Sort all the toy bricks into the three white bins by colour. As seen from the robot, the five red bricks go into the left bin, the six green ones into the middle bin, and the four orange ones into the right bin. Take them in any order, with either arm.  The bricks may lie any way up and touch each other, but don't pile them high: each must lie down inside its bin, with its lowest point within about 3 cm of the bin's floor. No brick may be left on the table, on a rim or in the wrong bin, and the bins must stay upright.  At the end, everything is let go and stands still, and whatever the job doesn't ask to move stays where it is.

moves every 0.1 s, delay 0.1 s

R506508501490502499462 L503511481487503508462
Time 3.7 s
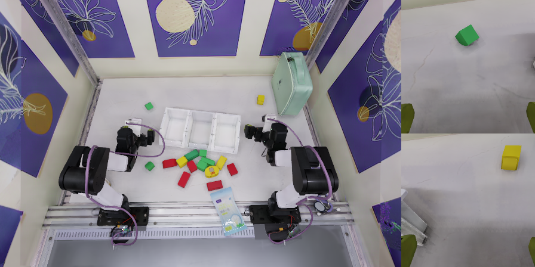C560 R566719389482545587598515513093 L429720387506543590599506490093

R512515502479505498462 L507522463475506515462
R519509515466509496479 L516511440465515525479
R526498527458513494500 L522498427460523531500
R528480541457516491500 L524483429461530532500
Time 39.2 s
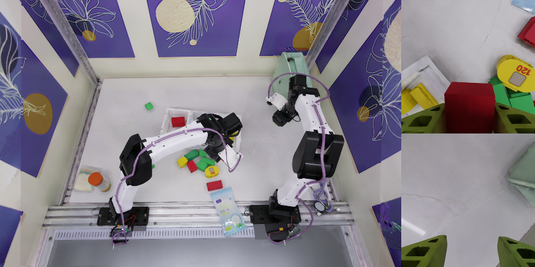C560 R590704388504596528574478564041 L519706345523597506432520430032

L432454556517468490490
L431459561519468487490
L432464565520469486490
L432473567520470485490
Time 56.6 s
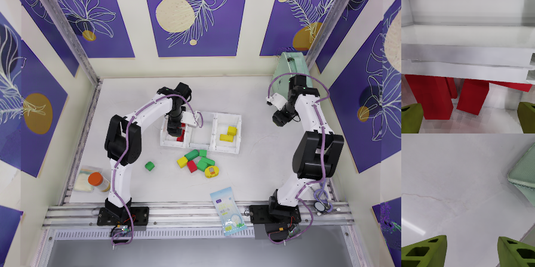C560 R590704388504596528574478564040 L473718387502599514489514402078

L505456456500485493479
L506468436498473488479
L503480416494464486489
L503487412492457484500
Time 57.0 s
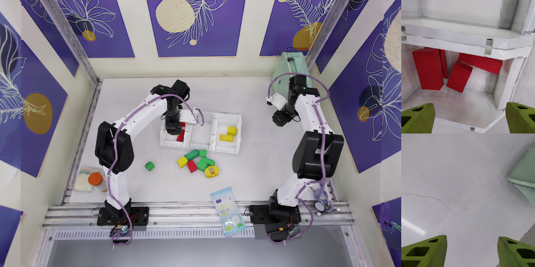C560 R590704388504596528574478564040 L473706377504599516505515401057

L506492420493458482500
L508496426494460482500
L514509448495470484500
L518520468496478486500
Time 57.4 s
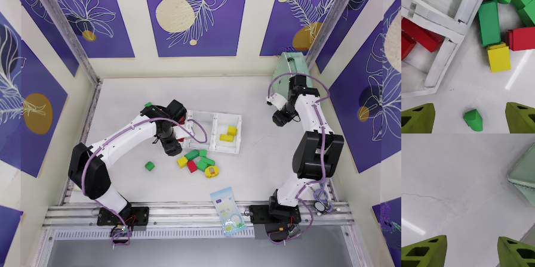C560 R590704388504596528574478564040 L471703354508599513539509408057

L515532485494486492500
L510538490492491497500
L509527493494496498500
L508521493495498499500
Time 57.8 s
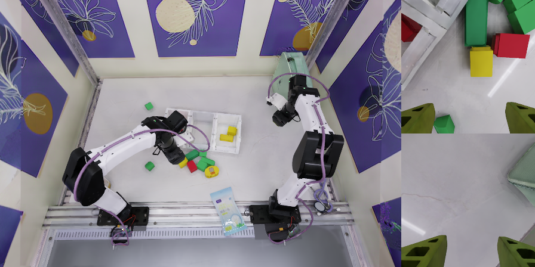C560 R590704388504596528574478564040 L473710347512599512556503417057

L506513492496500498500
L506509491497501498500
L505510490496501498500
L504510489496501499500
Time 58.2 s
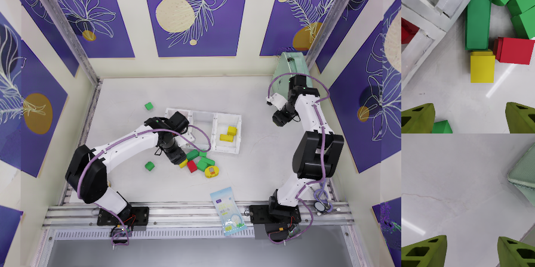C560 R590704388504596528574478564040 L474712348512599512557503418057

L504508490496501499500
L503505494
L502503498
L500502499
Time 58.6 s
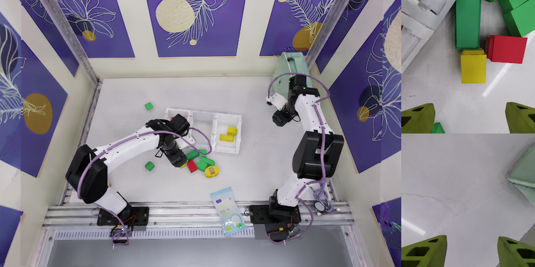C560 R590704388504596528574478564040 L475714345513599508556499417057

hold
hold
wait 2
L505507504502500499500
L510514507504500497500
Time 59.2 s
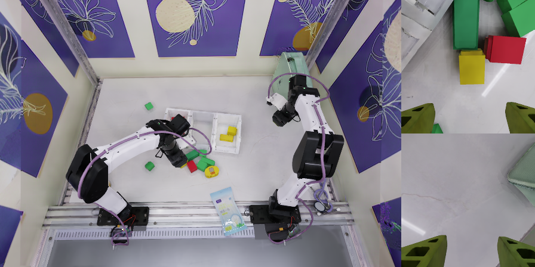C560 R590704388504596528574478564040 L475714345514599508556499417057

L513528508504500497500
L514537507504500497500
L510536506503500499500
L507531506502500499500
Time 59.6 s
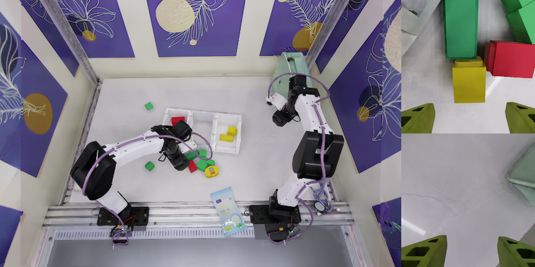C560 R590704388504596528574478564040 L476725345514599507556499417057

L504519507502499499500
L502512505502499500500
L501505504
L500502504
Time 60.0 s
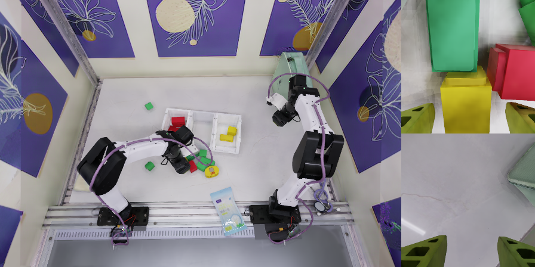C560 R590704388504596528574478564040 L477732345513599507556498417057

L500500504
L500500503
L499500503
L499500503
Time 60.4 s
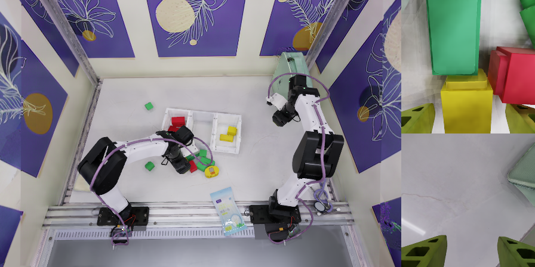C560 R590704388504596528574478564040 L477732345513599507557498418057

L499501502501500500460
L499501502501500501460
L499501502501500501479
L499501502500500501488
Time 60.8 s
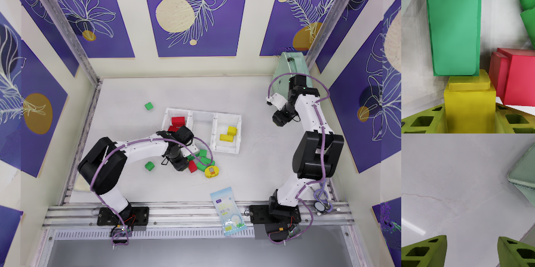C560 R590704388504596528574478564040 L477732345514599508557499418030

L493480498500500502489
L488459494499501504489
L499443504502507506490
L512430515507513508490
L535431531515522509490
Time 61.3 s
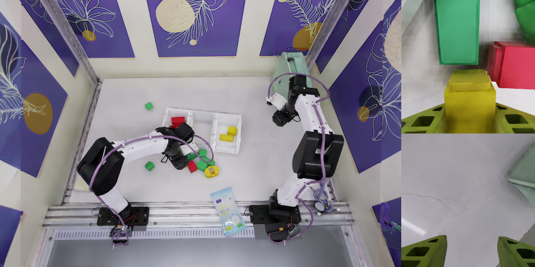C560 R590704388504596528574478564040 L478725346511599507555500417029

L547444536518529513490
L550461537517532519490
L547469537517533523490
L549468539518532523490
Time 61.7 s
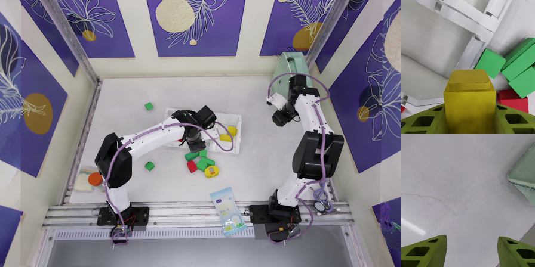C560 R590704388504596528574478564040 L499708360510596524531520407029

L552464541519532522490
L547479542517526517490
L539495540515521513490
L516516528509513512490
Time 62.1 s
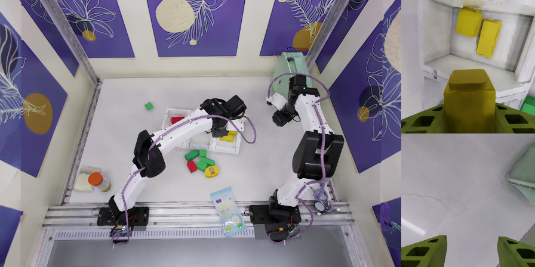C560 R590704388504596528574478564040 L522700375510590542502542409029

L505527519505508510490
L497517510503504507490
L498505509503502503490
L500499508504501501490
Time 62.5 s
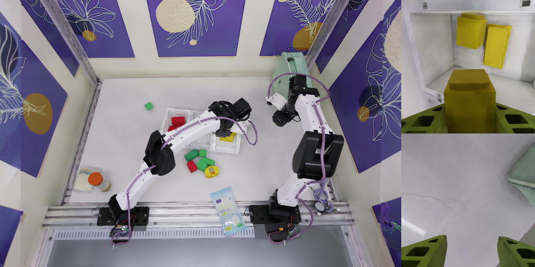C560 R590704388504596528574478564040 L525708379505590543490544411029

L500498507503501501490
L500498506503501501490
L499498506503501501490
L499499505
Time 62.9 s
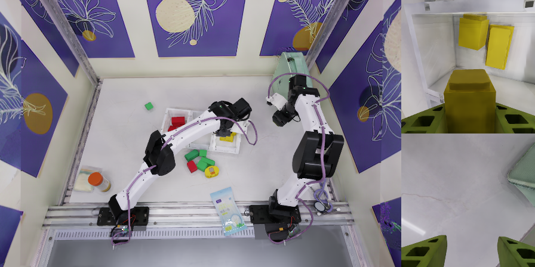C560 R590704388504596528574478564040 L525708379505589544489545411029

L500499503
hold
L499498501
hold
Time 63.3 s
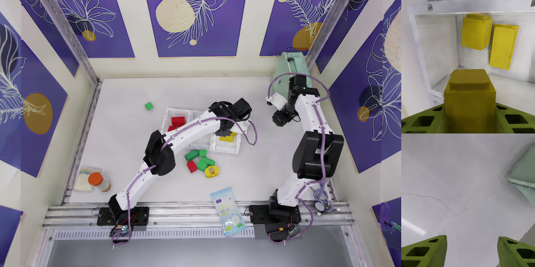C560 R590704388504596528574478564040 L525708380505589546488546412029

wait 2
L500503508
L502507516501500498490
L502520523502500497490
L503532527502500497490
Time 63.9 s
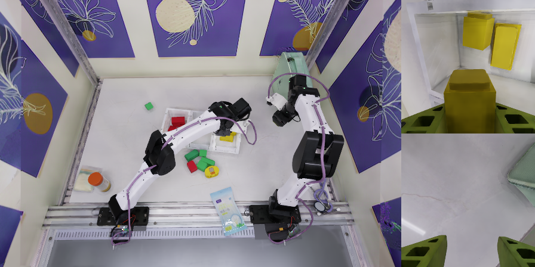C560 R590704388504596528574478564040 L525708381505589546488547412029

L502537523500500499490
L502537517
L504528509498501500490
L504521503
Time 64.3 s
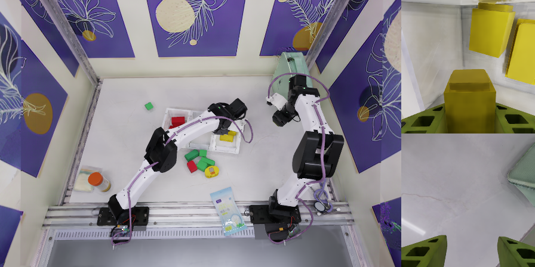C560 R590704388504596528574478564040 L524718388504588548489548413029

L502515501
L501512500
L500510499497500500490
L500510499497500500490
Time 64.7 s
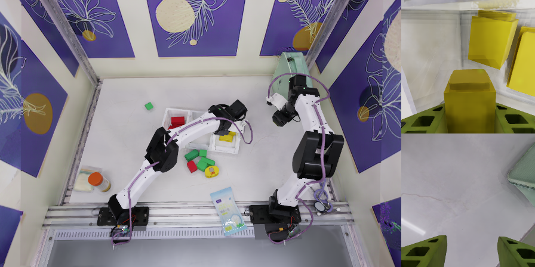C560 R590704388504596528574478564040 L525720389505587548489549413029

L500510499497500500490
L500510499497500500490
L500510499497500500514
L499508499497500500511
L498477490499500499508
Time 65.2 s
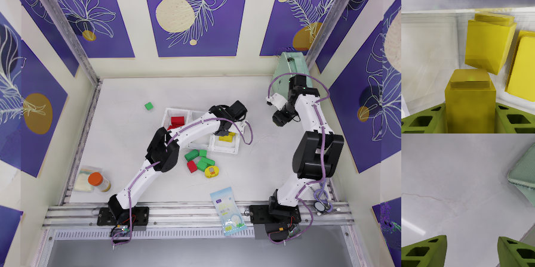C560 R590704388504596528574478564040 L525722389505588548488548413036

L496447481501499498500
L496430475502499496500
L497415471503499494500
L480417476503497489500
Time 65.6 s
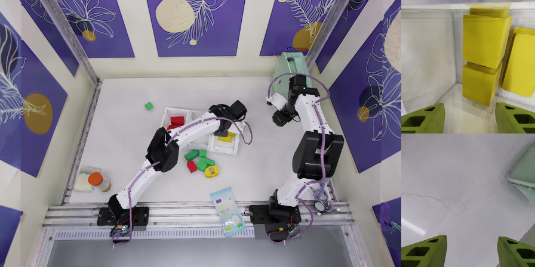C560 R590704388504596528574478564040 L524721388503589545488545412040

L465424483502495485500
L439444484496491486500
L430459491493487485500
L422472491488483487500
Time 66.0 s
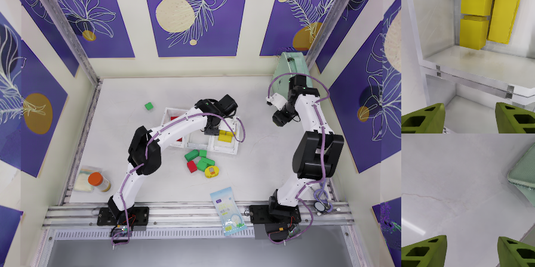C560 R590704388504596528574478564040 L509706380505591541495542409040

L420478485485483489500
L424471481486485488500
L424465478487487488500
L429461480491488489500
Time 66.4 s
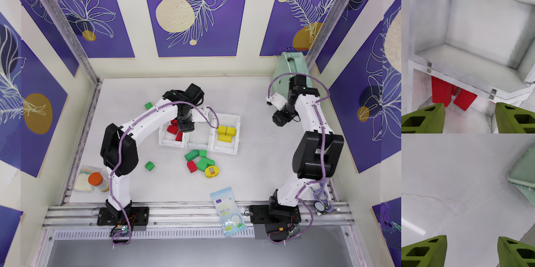C560 R590704388504596528574478564040 L485704382504595531514530406040

L434462482494490490500
L454474486498494492500
L472485489501497494500
L491489489501501496500
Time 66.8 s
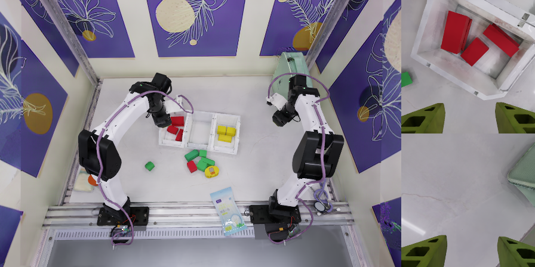C560 R590704388504596528574478564040 L459697383507596525535521409040

L501488489502503496500
L506482492504503496500
L506482492504503496500
L506482493504503496500
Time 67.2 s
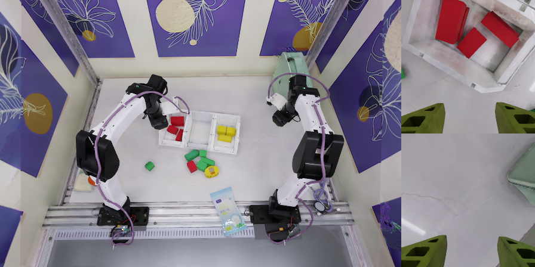C560 R590704388504596528574478564040 L457699381507597523535519408040

L506482493504503496500
L504483494504502497500
L503487496503501498500
L502494497
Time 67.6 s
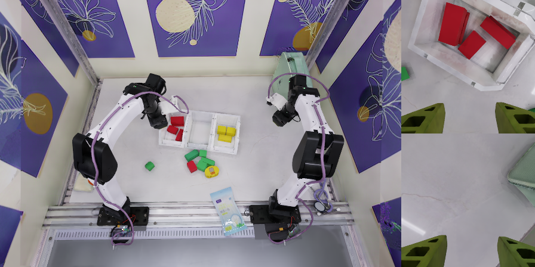C560 R590704388504596528574478564040 L458695381510596526535521409040

L502501498
L501503498
L501503499
L500503499
L500502499
L500502499
L500502499
L499502499
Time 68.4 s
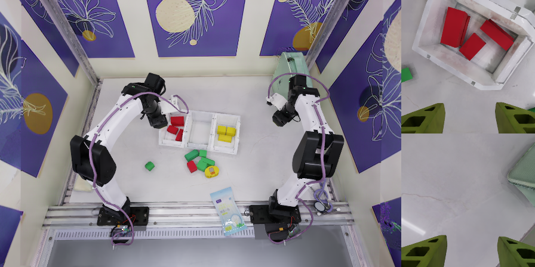C560 R590704388504596528574478564040 L458693380511596527534522409040

L499502500
L499502500
L495505490499507503515
L491508481498515506515
L479514454494530511508
L471511435492542513500
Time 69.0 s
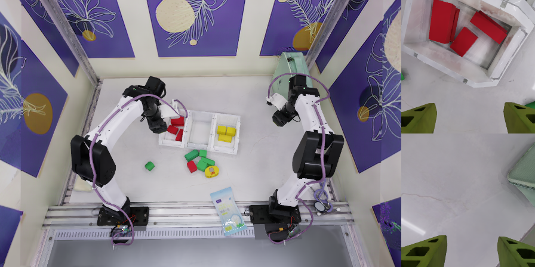C560 R590704388504596528574478564040 L457698376509597522526519405054

L467508428491549513500
L468508429490553512500
L471514437490552510500
L471520440490550509500
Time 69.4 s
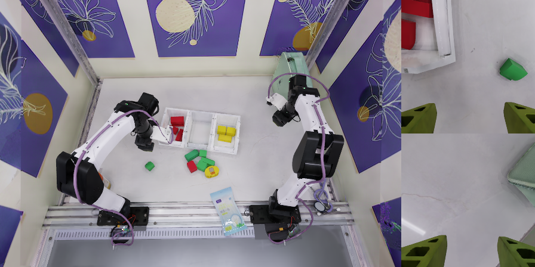C560 R590704388504596528574478564040 L448702355505599511480511403054

L479527462493541506500
L487533482497533504500
L493531496497521502500
L497527503498513501500
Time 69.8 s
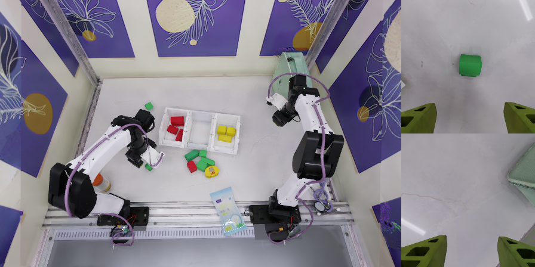C560 R590704388504596528574478564040 L442710342500600500446500416054

L498515507499506500500
L498510506499503500500
L498505505
L498504503
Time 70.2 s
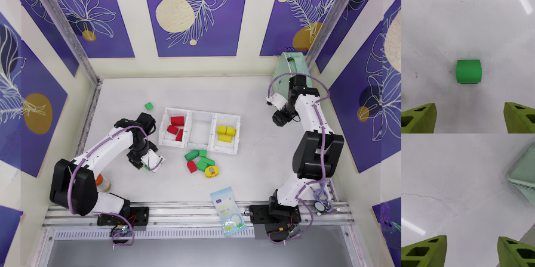C560 R590704388504596528574478564040 L442715342500600499437499422054

L498504502
L497504501
L498503501
L499502500
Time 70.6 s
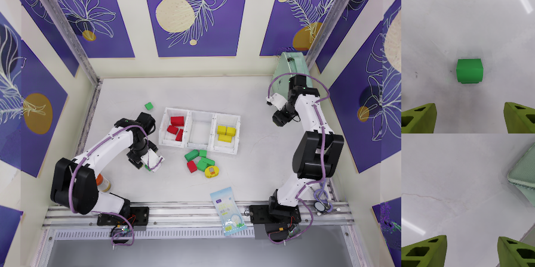C560 R590704388504596528574478564040 L441716343500600499437499422054

hold
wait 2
L501509505502499499500
L503516511505499499500
L503530511505499499500
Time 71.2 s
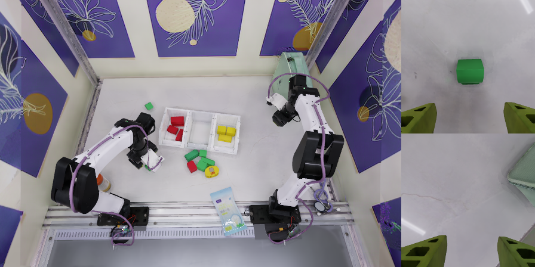C560 R590704388504596528574478564040 L441717343500600499437499422054

L503538510505499499500
L502537507503499499500
L502531505502499500500
L502520505502499500500
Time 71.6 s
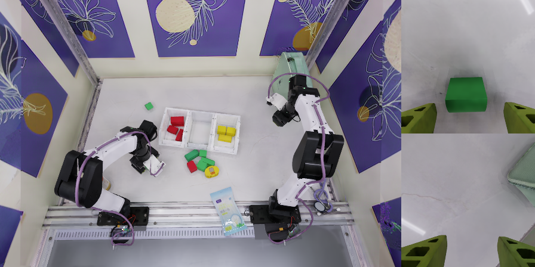C560 R590704388504596528574478564040 L441730342499600498437498422054

L501513502501499500500
L501506502
L501502502
L501500502
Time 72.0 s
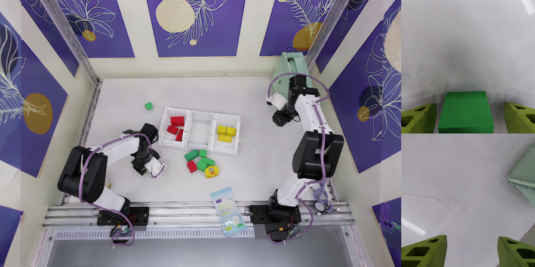C560 R590704388504596528574478564040 L441734342499600498437498422054

hold
hold
hold
L500500500500499500463
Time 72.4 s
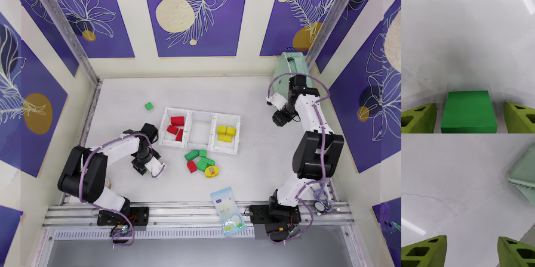C560 R590704388504596528574478564040 L441734343500600498437498422054

L500501500500499500463
L500501500500499500481
L500501500500499500488
L504482500500498500488
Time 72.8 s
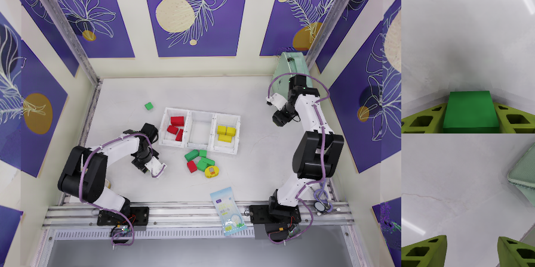C560 R590704388504596528574478564040 L441734343500600498438498422031

L508463499500496500488
L527453515504491499490
L544447531509486498490
L560447545516483493490
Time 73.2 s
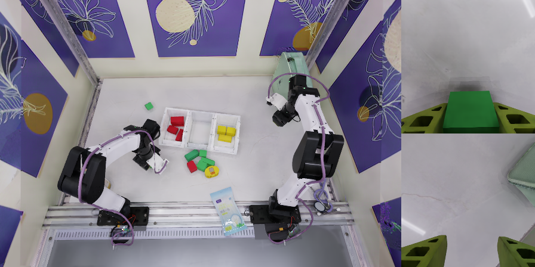C560 R590704388504596528574478564040 L446727346501600501441501419031

L564451551519479491490
L562455551519477489490
L562453555521476488490
L563450558522476485490
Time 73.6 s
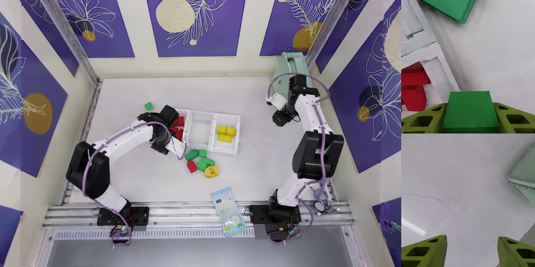C560 R590704388504596528574478564040 L467714360510598517456520413031

L565447560523476484490
L569449563524479481490
L573450566525481480490
L562480560522484483490
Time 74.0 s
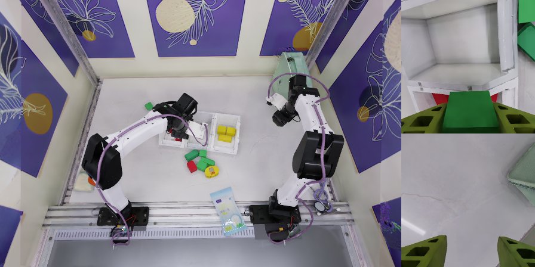C560 R590704388504596528574478564040 L488702374519592536477539411031

L550508553518487486490
L528523536512491492490
L514525524508494497490
L507510516507496498490
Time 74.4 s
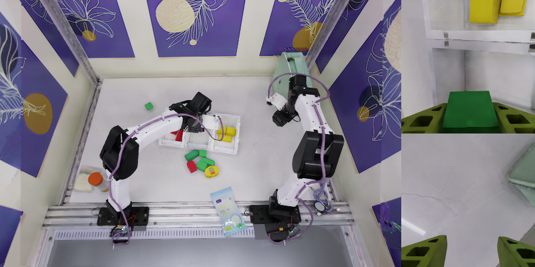C560 R590704388504596528574478564040 L501709385523586546489549413031

L507496514508497497490
L507489514509498497490
L506490513508498497490
L505491511507498498490
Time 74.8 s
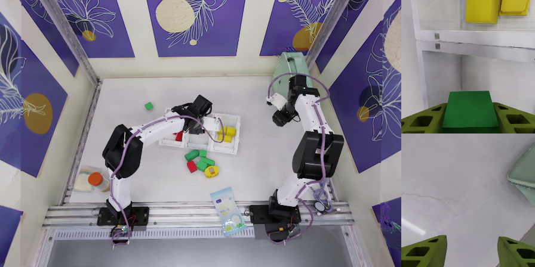C560 R590704388504596528574478564040 L501712386523586546491549413031

L505490511507498498490
L504491509506498499490
L503493506505499499490
L503495503
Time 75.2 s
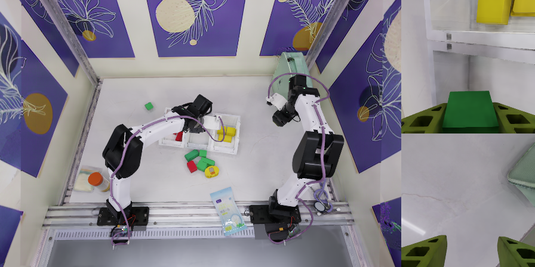C560 R590704388504596528574478564040 L502711388523583550493553416031

L502497501
hold
hold
hold
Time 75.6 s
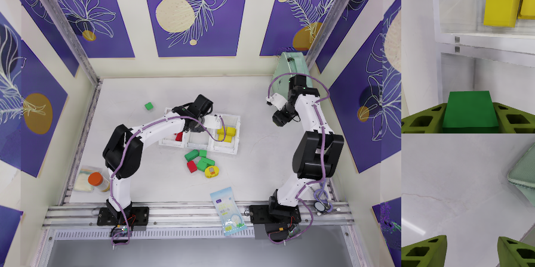C560 R590704388504596528574478564040 L503710389523582553493555417031

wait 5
L505504503501500499490
L510510506502501497490
L510525513502500498490
L507541518
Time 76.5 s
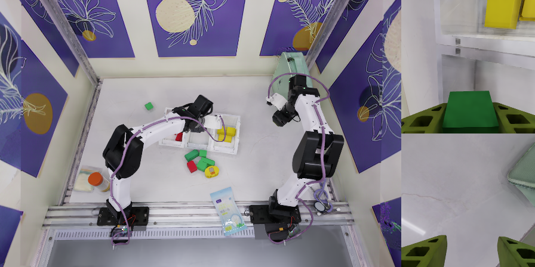C560 R590704388504596528574478564040 L503710390524581554494557418031

L504549517499499500490
L500549514498499502490
L502534508498500501490
L504522506499501500490
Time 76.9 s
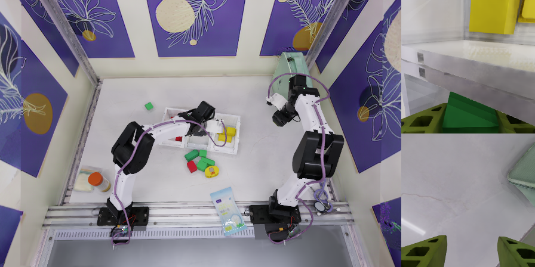C560 R590704388504596528574478564040 L505723392523582552493555417031

L502513504
L501512503
L499512502
L499513502
